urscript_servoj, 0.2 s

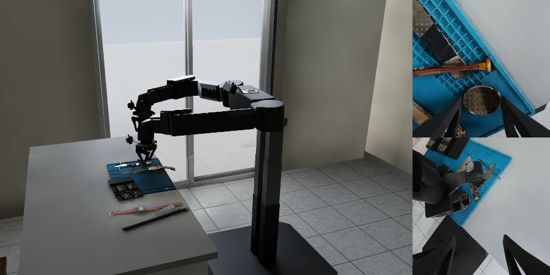R joints -78 69 81 -96 -106 12 56, 567 -284 134, 29 60 -75, 60 -72 -35, 62. L joints 88 10 -106 67 105 37 -68, 576 -146 20, 5 -2 -100, -62 -78 -1, 48. Torso joints 120. Base. Camera 903 1683 805, -31 -89 -34, -95 33 0
servoj([-1.3657, 1.1996, 1.4058, -1.6699, -1.8563, 0.2175, 0.9840]) # right
rq_move(98) # right
servoj([1.5292, 0.1759, -1.8465, 1.1716, 1.8302, 0.6518, -1.1923]) # left
rq_move(132) # left
set_torso([0.120])
set_base([0.000, 0.000, 0.0000])

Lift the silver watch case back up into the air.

rq_move(96) # right
servoj([1.5690, 0.1429, -1.8421, 1.2549, 1.7939, 0.6457, -1.1461]) # left
rq_move(145) # left
set_base([0.000, 0.000, -0.0006])
